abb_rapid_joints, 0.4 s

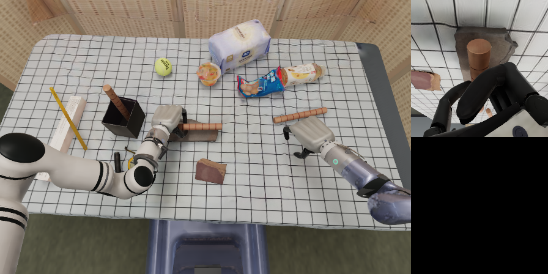R joints 40 -66 -1 -100 -61 48 -16, 369 -261 86, -10 25 -96, 93 36 0, 45, tips -9 87 125, -20 125 145, -22 77 84, -37 81 73, -51 82 59. L joints -63 -98 -11 -85 16 62 35, 444 81 55, 1 -55 -84, 100 3 -1, 22, tips -4 93 120, 16 114 145, 16 79 82, 31 83 70, 47 86 60. Camera 142 7 739, 36 1 -93, 1 -100 -1
T_ROB_R: MoveAbsJ [40.3,-66.1,-1.1,-100.2,-60.5,47.6,-16.4], vmax, fine, tool0;
T_ROB_R: g_MoveTo 44.8;
T_ROB_R: Set_thumb [-8.6,86.7,125.5];
T_ROB_R: Set_index [-20.2,125.5,145.3];
T_ROB_R: Set_middle [-21.6,76.9,84.5];
T_ROB_R: Set_ring [-37.2,81.5,73.1];
T_ROB_R: Set_little [-51.0,81.7,58.8];
T_ROB_L: MoveAbsJ [-63.1,-98.2,-10.8,-85.3,16.5,61.7,34.7], vmax, fine, tool0;
T_ROB_L: g_MoveTo 21.5;
T_ROB_L: Set_thumb [-4.0,92.5,120.2];
T_ROB_L: Set_index [16.2,114.4,144.6];
T_ROB_L: Set_middle [16.0,79.3,81.7];
T_ROB_L: Set_ring [31.4,83.4,70.3];
T_ROB_L: Set_little [47.1,86.4,59.8];

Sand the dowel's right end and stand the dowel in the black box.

T_ROB_R: g_MoveTo 49.9;
T_ROB_R: Set_thumb [-8.5,87.1,125.0];
T_ROB_R: Set_index [-20.2,124.6,145.2];
T_ROB_L: MoveAbsJ [-63.9,-95.0,-11.7,-89.7,14.5,63.2,35.9], vmax, fine, tool0;
T_ROB_L: g_MoveTo 0.0;
T_ROB_L: Set_thumb [-3.9,92.1,120.9];
T_ROB_L: Set_index [16.2,115.0,144.8];
